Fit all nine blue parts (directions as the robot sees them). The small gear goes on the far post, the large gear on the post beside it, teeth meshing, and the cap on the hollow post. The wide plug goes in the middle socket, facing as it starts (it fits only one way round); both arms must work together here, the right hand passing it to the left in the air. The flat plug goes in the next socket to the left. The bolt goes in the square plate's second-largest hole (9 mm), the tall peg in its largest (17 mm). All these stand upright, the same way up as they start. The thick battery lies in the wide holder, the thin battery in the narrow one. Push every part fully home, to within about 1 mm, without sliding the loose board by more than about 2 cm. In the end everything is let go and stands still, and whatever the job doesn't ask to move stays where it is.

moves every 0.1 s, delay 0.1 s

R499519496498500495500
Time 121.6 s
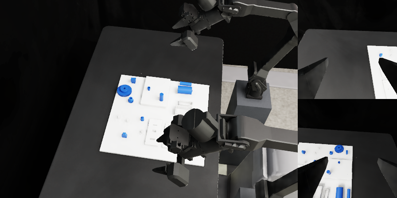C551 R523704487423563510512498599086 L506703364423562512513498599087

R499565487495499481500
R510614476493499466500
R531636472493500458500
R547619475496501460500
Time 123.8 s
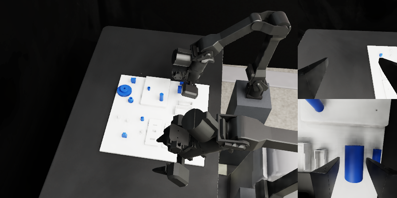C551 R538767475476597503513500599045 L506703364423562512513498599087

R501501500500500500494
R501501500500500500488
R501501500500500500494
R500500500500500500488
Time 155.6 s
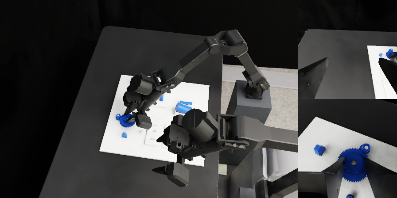C551 R480766438438577485476500597029 L506703364423562512513498599087

R500505500
R500504500
hold
hold
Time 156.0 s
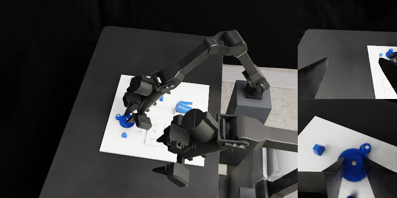C551 R480766437438577485476500597029 L506703364423562512513498599087

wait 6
R500500500
hold
hold
R500500500500500500514
R500499500500500500512
R500500500500500500507
R500497500
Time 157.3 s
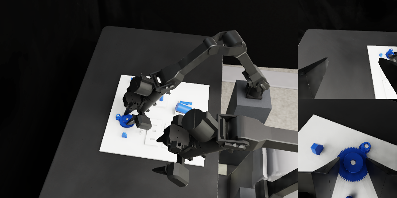C551 R480767438438577485476500597039 L506703364423562512513498599087

R500489500
R499480500
R499480500
R500486500
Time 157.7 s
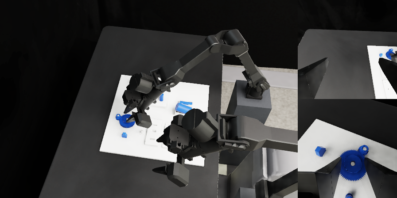C551 R479762438438577485476500597039 L506703364423562512513498599087

R500493500
R499496500
R499497500
hold
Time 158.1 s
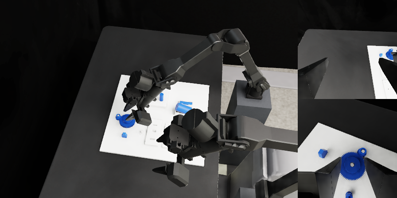C551 R479760438438577485476500597039 L506703364423562512513498599087

hold
R498499507500502499500
R496502527501505495500
R495503552502510490500
R498503572502514486500
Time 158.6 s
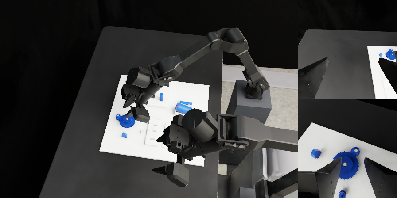C551 R478760448442581490483500599039 L506703364423562512513498599087

R504501581502516485500
R511501582501516484500
R515498575500515485500
R517498558499512488500
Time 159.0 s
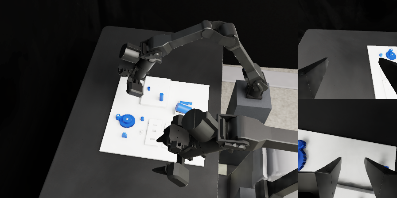C551 R482760480460592503506500600039 L506703364423562512513498599087

R513498535499507492500
R505499513499502497500
hold
hold
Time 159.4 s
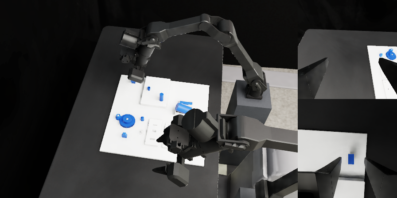C551 R485759489466594504512500599039 L506703364423562512513498599087

hold
hold
R500501499500500500495
R500503500500500500495
R500504500500500500490
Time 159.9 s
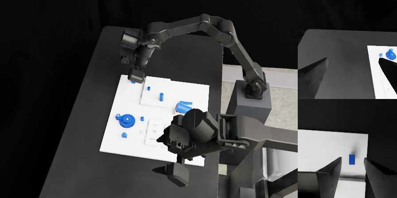C551 R485760489466594504512500599031 L506703364423562512513498599087

R500504499
R500503499
R500504500
R499508500
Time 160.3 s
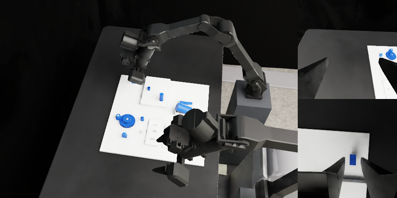C551 R485761489466594504512500599027 L506703364423562512513498599087

R500513501
R500516500
R500514500
R499508500
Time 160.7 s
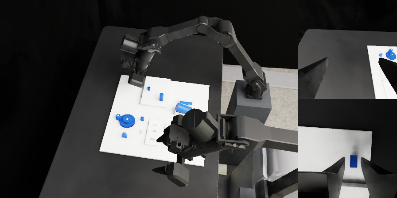C551 R485767489466594504512500599027 L506703364423562512513498599087

R500503500
R500501500500500500495
R500501500500500499495
R500500500500500500490
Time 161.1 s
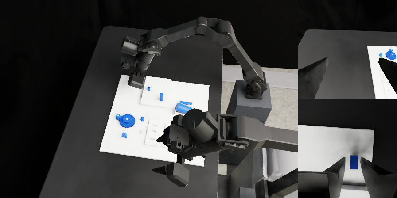C551 R485768489467594504512500599019 L506703364423562512513498599087

R500500500500500500490
R500500500500500500495
R499499500500500500494
R500500500500500500494
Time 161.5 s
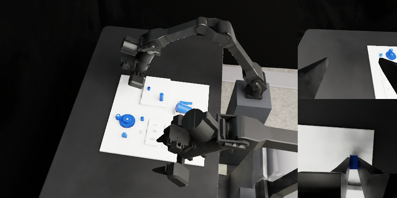C551 R485767489467594504512500599011 L506703364423562512513498599087

R500500500500500500495
R500500500500500500495
R500500500500500500495
R500500500500500500495
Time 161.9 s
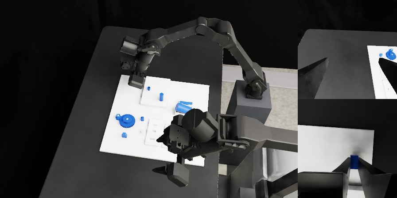C551 R485767489467594504512500599009 L506703364423562512513498599087

R500492500500500500505
R500484500
R512477495500504499500
R525473491499508499500
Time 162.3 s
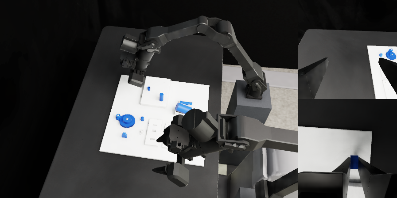C551 R486762488467594504512500599009 L506703364423562512513498599087

R532472488499510498500
R532472489499509498500
R519483494500506499500
R506495498
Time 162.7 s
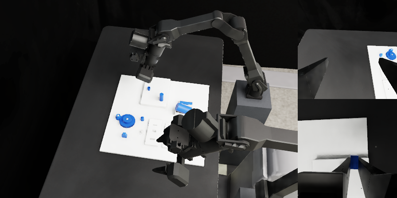C551 R497752483470595507525501597009 L506703364423562512513498599087

hold
hold
hold
R503501498
R510503493500503499500
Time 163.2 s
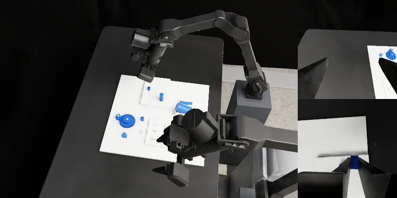C551 R498752484470595507525501597009 L506703364423562512513498599087

R521506487499508499500
R531510481499511499500
R539514479500513499500
R544517479500514500500
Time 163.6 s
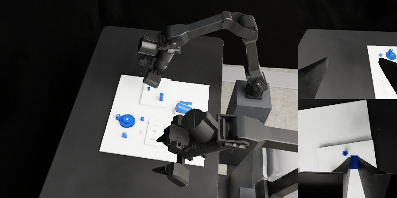C551 R509756477472595511537500593009 L506703364423562512513498599087

R549518482500515500500
R549519486500515501500
R547519490501513501500
R541517493501511502500
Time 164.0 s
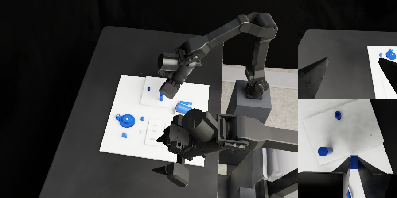C551 R529763470474595517555500584009 L506703364423562512513498599087

R531513497501509502500
R519508499501506501500
R508503500
hold
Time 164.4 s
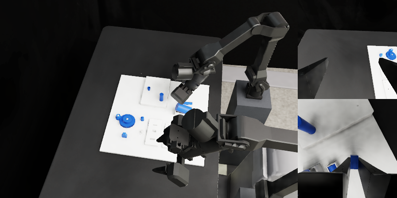C551 R537766470474594521562499579009 L506703364423562512513498599087

hold
hold
hold
R500502500 L500500500500500500460
R500504500499500501500 L500500500500500500460
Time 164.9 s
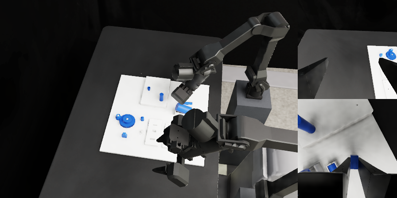C551 R537766470474594521562500579009 L506703364423562512513498599071

R500504500 L500500500500500500460
R500503500 L500500500500500500479
R499501499500500500516
R500500500500500500516
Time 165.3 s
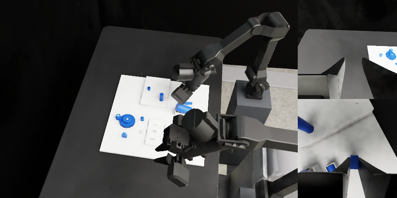C551 R537767470473594520562501578015 L506703364423562512513498599028

R500500500500500500509
R500499500
R499499500495500494500
R498500501490500487500
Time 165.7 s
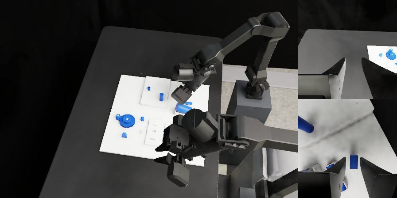C551 R537767470475595519563501578024 L506703364423562512513498599027

R499500501487499484500
R499501501487499484500
R499500501487500484500
R499500501487500483500
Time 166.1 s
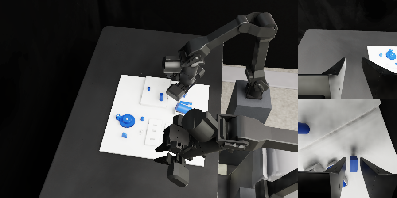C551 R537767470498600501562501578024 L506703364423562512513498599027

R499500500487500483500
R499500500487499484500
R499499501487499484500
R499499501487500484500
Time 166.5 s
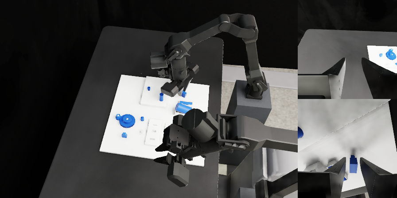C551 R536767471520596483562501578024 L506703364423562512513498599027

R498499501488500484500
R499499501488500483500
R499500501492500490500
R500500500497500497500
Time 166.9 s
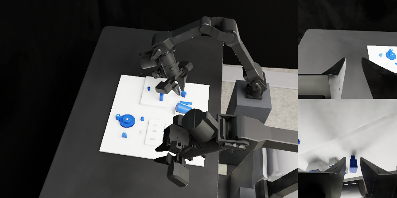C551 R536767471540586469562499578024 L506703364423562512513498599027

hold
hold
hold
hold
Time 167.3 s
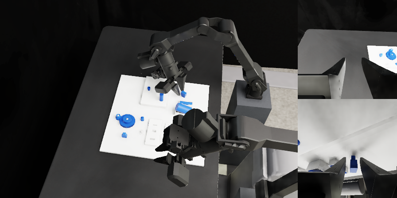C551 R535767471539587469562500578024 L506703364423562512513498599027

L498501503
L494506513500503500500
L490512526500507501500
L487520540500510501500
L487525553500512502500
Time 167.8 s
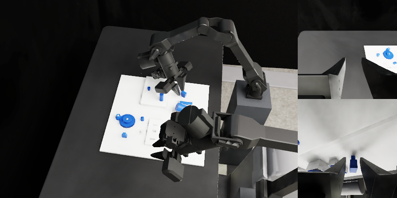C551 R535767471539587469562500578024 L502707373423562518522498598027

L490531565500514502500
L497534574500516503500
L507538581500518503500
L518541583500519503500
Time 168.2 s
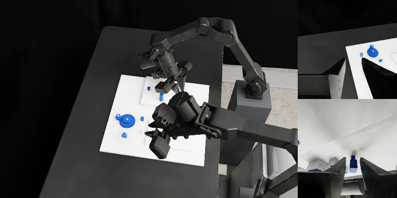C551 R535767471539587469562500578024 L501721402427559535543500590027

L529542583501519503500
L540543579502518502500
L548540572502518502500
L553538562502517502500
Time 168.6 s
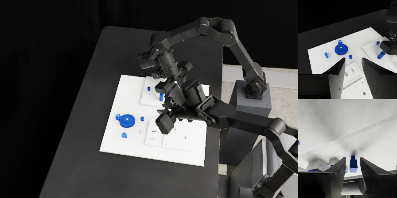C551 R535767471539587469562500578024 L516737434437556554565500576027

L554534551502515502500
L551529540502513502500
L544523529501511501500
L534518519501508501500
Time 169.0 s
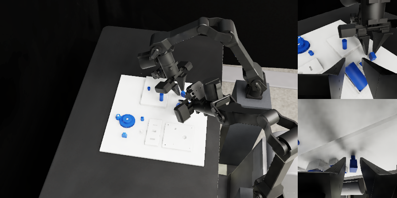C551 R535767471539587469562500578024 L537749451447553567579500562027

L520510510501505501500
L508504504
hold
hold
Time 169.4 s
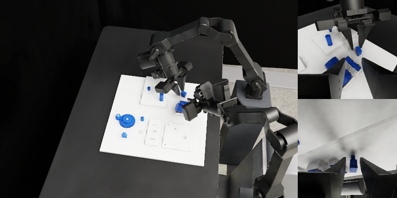C551 R535767471539587469562500578024 L542752454450552569581500559027

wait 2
R500499499
R502500499500500499500
R501500499500500499494
R501500499500500499494
R501500500500500499489
R500500500500500500491
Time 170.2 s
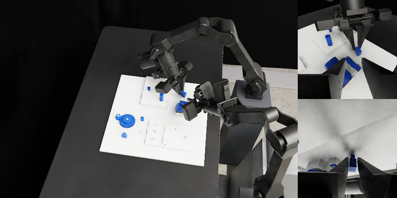C551 R536767471540586469562499578014 L542752454450552569581500559027

R500501500500500500492
R500501500500500500494
R500500500500500500495
R500500500500500499495
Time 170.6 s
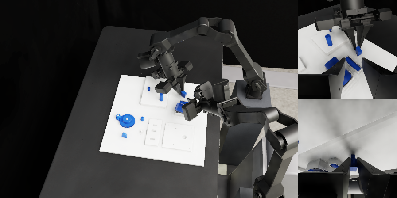C551 R535767471540586469562500578009 L542752454450552569581500559027

R500500500500500500495
R500498500500500500504
R500497500
R499493500
